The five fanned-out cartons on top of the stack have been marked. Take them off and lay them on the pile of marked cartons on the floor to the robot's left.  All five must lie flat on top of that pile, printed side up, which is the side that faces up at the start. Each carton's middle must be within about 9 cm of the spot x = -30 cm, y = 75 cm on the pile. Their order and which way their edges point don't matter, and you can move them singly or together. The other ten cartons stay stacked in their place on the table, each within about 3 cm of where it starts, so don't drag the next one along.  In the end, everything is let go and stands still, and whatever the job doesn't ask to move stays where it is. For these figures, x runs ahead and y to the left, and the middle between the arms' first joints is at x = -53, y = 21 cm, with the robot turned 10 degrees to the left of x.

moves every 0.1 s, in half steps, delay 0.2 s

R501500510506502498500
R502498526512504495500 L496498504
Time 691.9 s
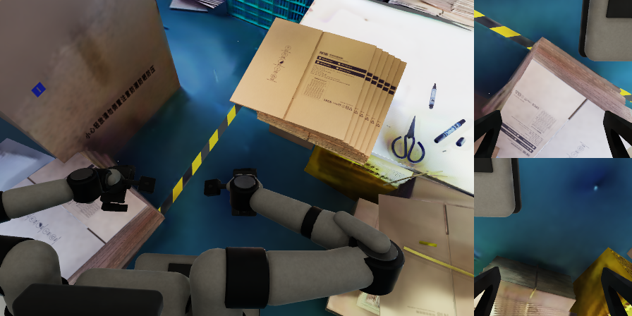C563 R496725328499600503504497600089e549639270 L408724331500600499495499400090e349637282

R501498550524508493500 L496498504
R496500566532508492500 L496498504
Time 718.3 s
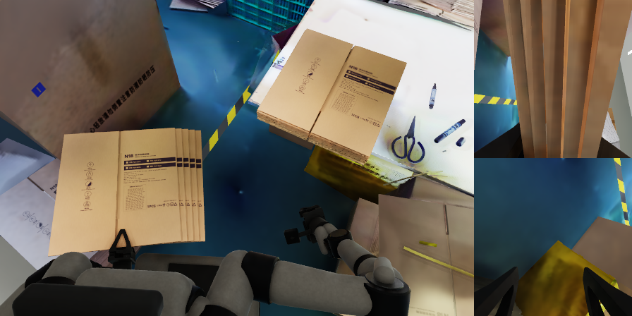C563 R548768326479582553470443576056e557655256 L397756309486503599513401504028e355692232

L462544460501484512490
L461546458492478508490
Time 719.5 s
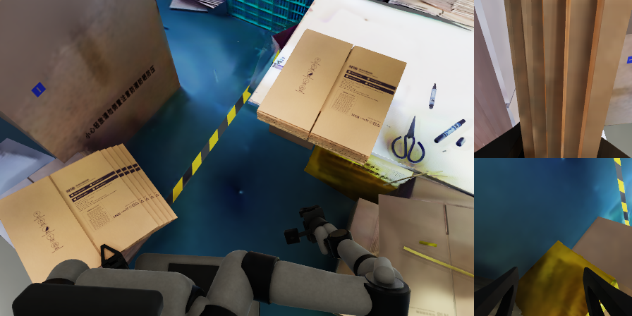C563 R548768326479582553470443576056e557655256 L375771302430505572513403519028e387709215

L474512494499488510490e550514499
L477516489496492508490e552512495
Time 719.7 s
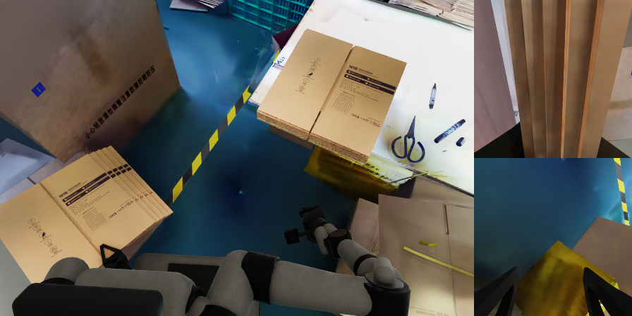C563 R548768326479582553470443576056e557655256 L373773303425503566513403519028e392712216

L481522483496490506490
L487522481494494504490
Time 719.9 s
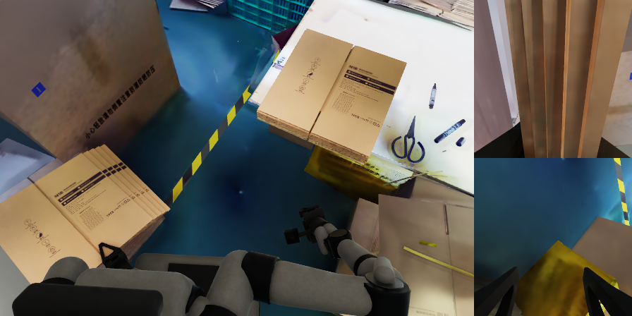C563 R548768326479582553470443576056e557655256 L372773304424500565515403518028e397713217

L483518483494496506490
L481518485494498504490
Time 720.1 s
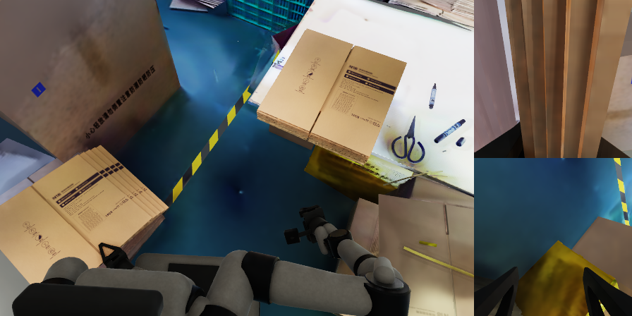C563 R548768326479582553470443576056e557655256 L372774303422501563515403519028e400714217

L483520483496498504490e518502497
L485518481494498504490e520500495
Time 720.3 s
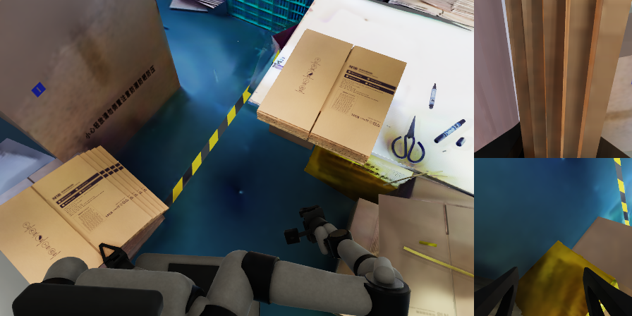C563 R548768326479582553470443576056e557655256 L372775304422500563515403519028e401714217

L487518479492498504490
L487518477492498502490
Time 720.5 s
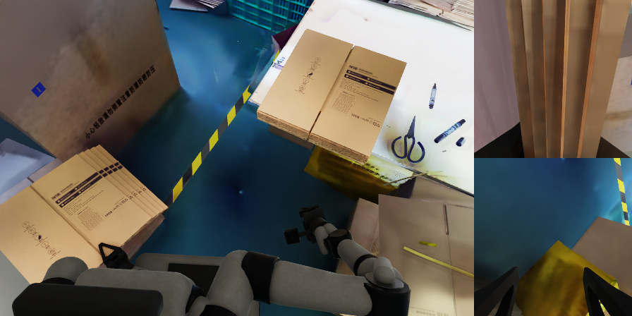C563 R548768326479582553470443576056e557655256 L371775304422499563515403518028e403715217

L485518477492500502490
L487516479494498502490
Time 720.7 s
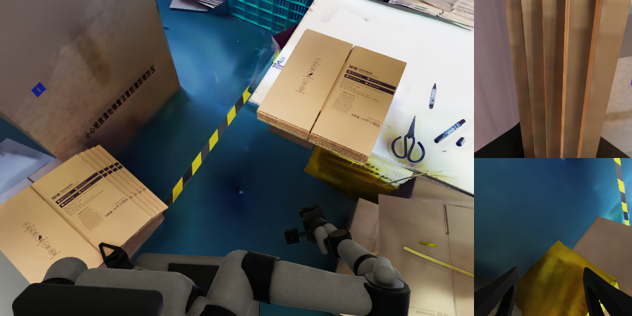C563 R548768326479582553470443576056e557655256 L371776304422499563516403518028e404715217

L487516479492498502490
L489516479492498502490
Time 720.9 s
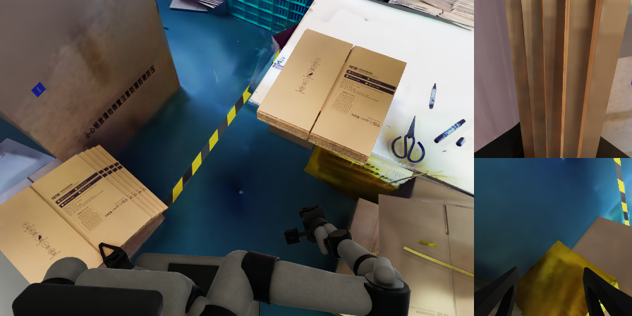C563 R548768326479582553470443576056e557655256 L371776304422499563516403518028e404715217

L489516479492500502490
L489514481494498502490
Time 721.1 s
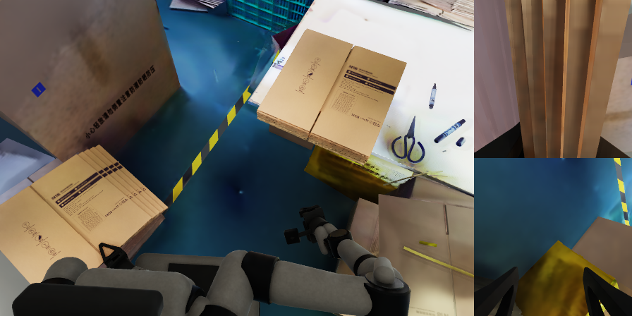C563 R548768326479582553470443576056e557655256 L371776304422499563516403518028e404715217

L493510486
L498504494
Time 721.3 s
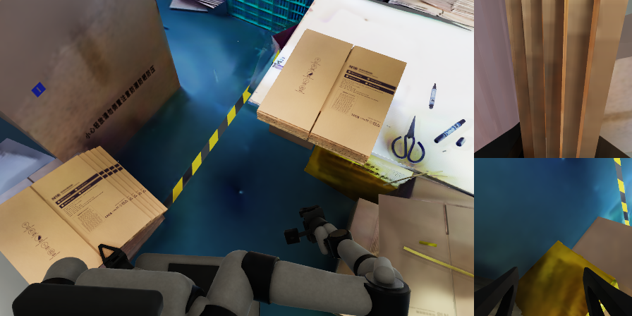C563 R548768326479582553470443576056e557655256 L370777302422499562516403520028e404715217

L500502496
hold
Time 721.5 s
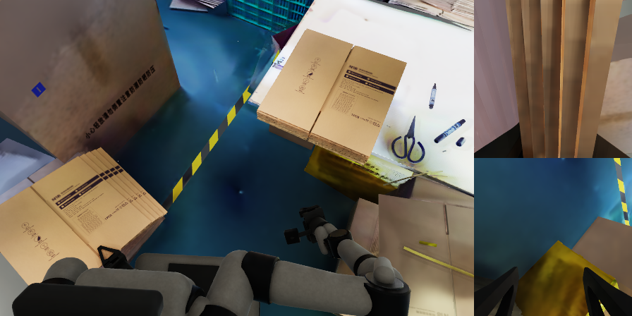C563 R548768326479582553470443576056e557655256 L370777302422499562517403520028e404715217

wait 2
L500502498498500500517
L500502498500500500517
L500502498500500500516
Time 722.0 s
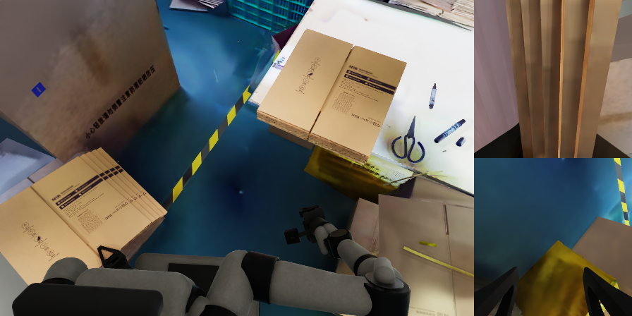C563 R548768326479582553470443576056e557655256 L370777302422499562517403520028e404715217

hold
hold
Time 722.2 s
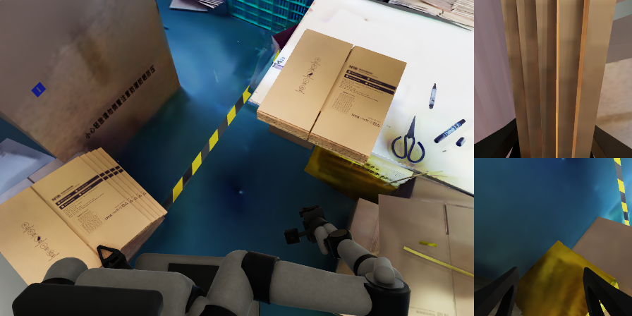C563 R548768326479582553470443576056e557655256 L369777302421498562518404520043e404715217

hold
hold
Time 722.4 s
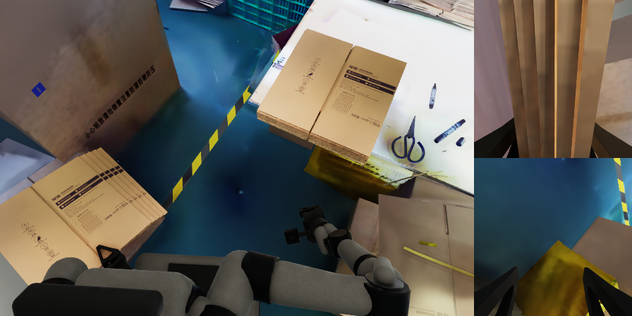C563 R548768326479582553470443576056e557655256 L369777301421498562518404520044e404715217

L512502495
L519502489
L535504480498504498508
L551506475498506498508
L565510476496516494509
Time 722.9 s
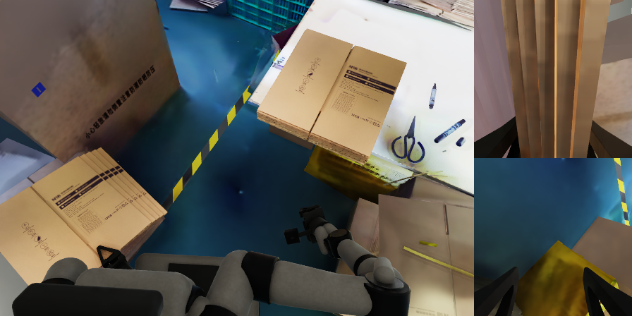C563 R548768326479582553470443576056e557655256 L371777300422498563518404520046e405714216

L563508484496524494506
L544506491496520496500
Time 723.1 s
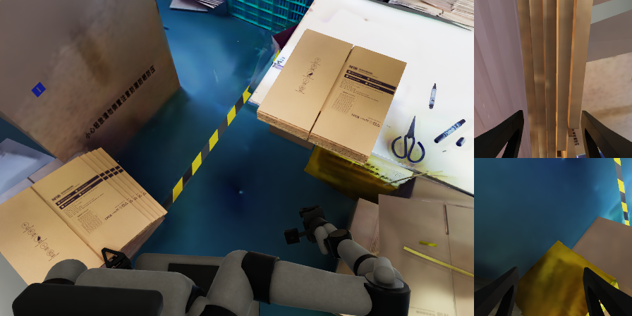C563 R548768326479582553470443576057e557655256 L377778298424500565517404520052e405713214

L532504494498516498506
L536502498498516496505
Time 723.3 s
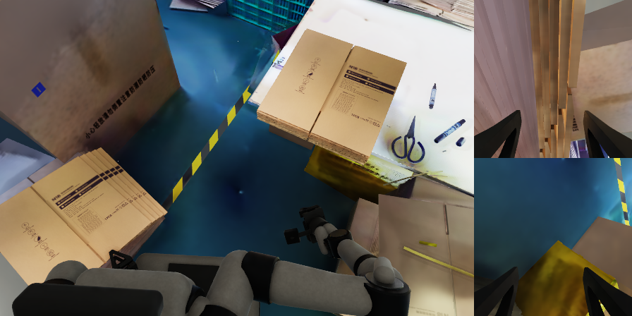C563 R548768326479582553470443576057e557655256 L382779296429503571517404521055e403712212

L538504498498516496500
L526500498498514498500
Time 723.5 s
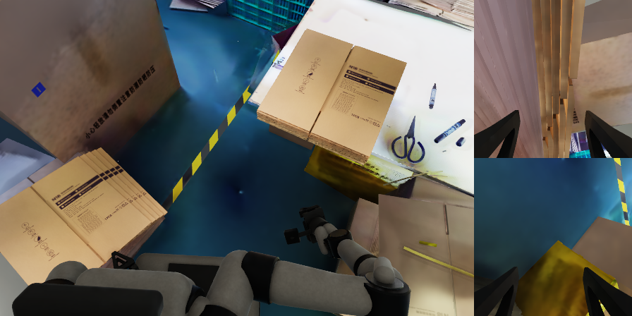C563 R548768326479582553470443576057e557655256 L386779296433504574517404521059e401711212

L522500499500510498500
L522500499500510498500
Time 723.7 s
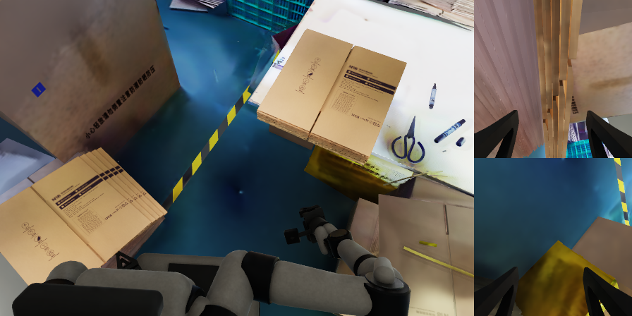C563 R548768326479582553470443576057e557655256 L388780296436506577517404521059e400711212

L518500501500508498500
L518502501500508498500
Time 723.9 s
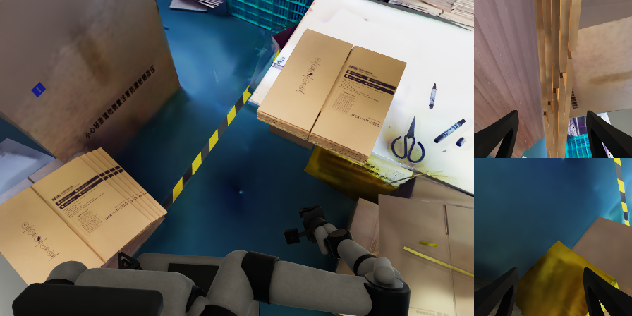C563 R548768326479582553470443576057e557655256 L389780295438506579517404521059e398710211

L518502501500508498500
L518502499500508498500e478498507
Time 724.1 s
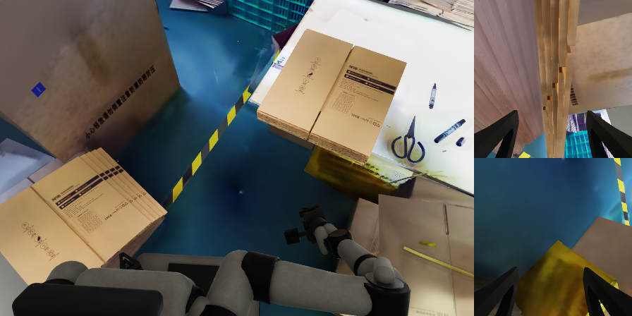C563 R548768326479582553470443576057e557655256 L390780295440506580517404521059e398710211

L516500501500506498500e477498509
L508498502
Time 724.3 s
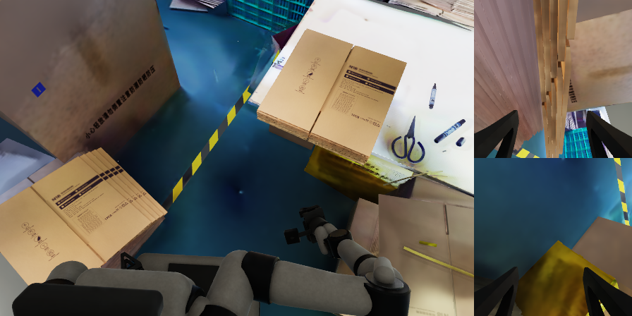C563 R548768326479582553470443576057e557655256 L393780295443507582516403520059e396710212

hold
hold
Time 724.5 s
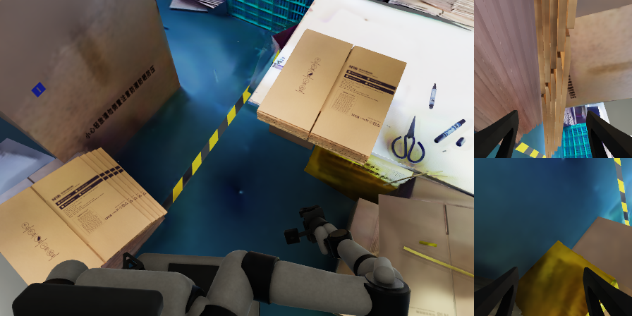C563 R548768326479582553470443576057e557655256 L393780296443507582517403519059e395710212

hold
hold
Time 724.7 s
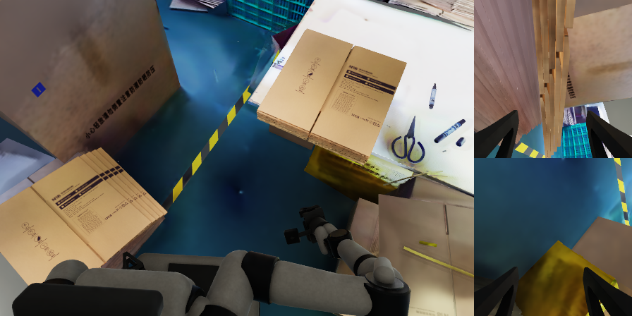C563 R548768326479582553470443576057e557655256 L393780296443507582517403519059e395710212

hold
hold
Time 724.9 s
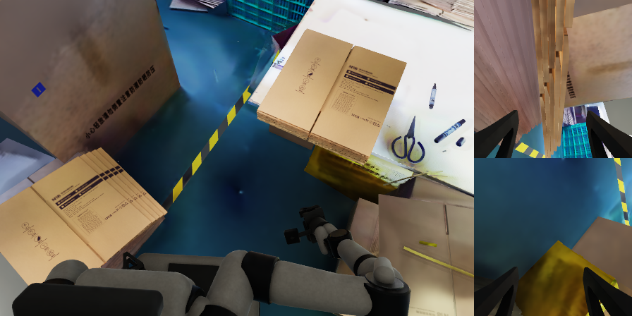C563 R548768326479582553470443576057e557655256 L393780296443507582517403520059e395710212

hold
hold
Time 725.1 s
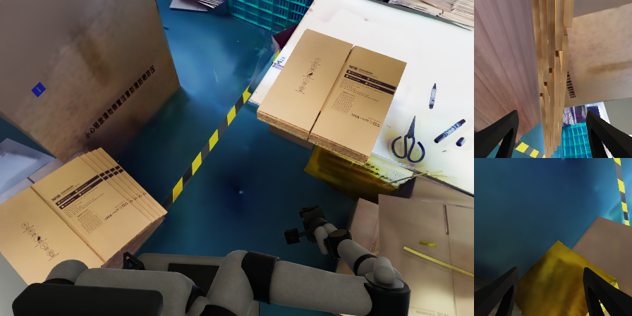C563 R548768326479582553470443576057e557655256 L393780296443507582517403520059e395710212

hold
hold
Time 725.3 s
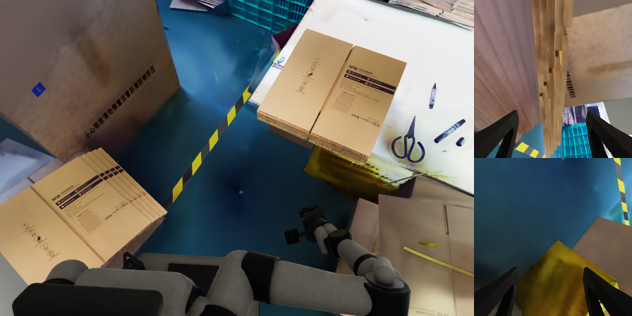C563 R548768326479582553470443576057e557655256 L393780296443507582517403520059e395710212

hold
hold
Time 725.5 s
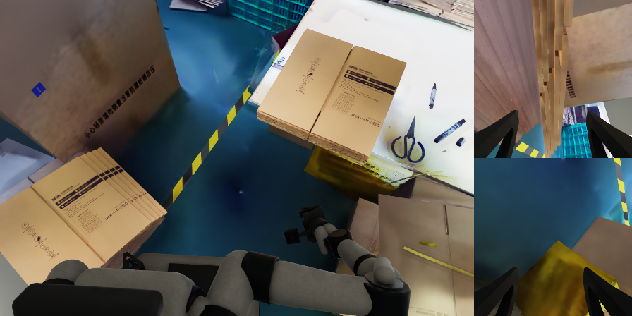C563 R548768326479582553470443576057e557655256 L393780296443507582517403520059e395710213

hold
hold
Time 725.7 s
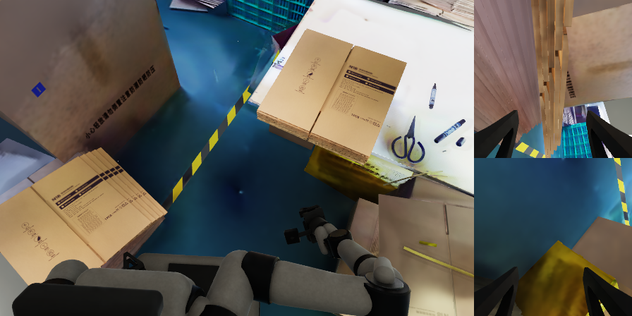C563 R548768326479582553470443576057e557655256 L393780296443507582517403520059e395710213

done
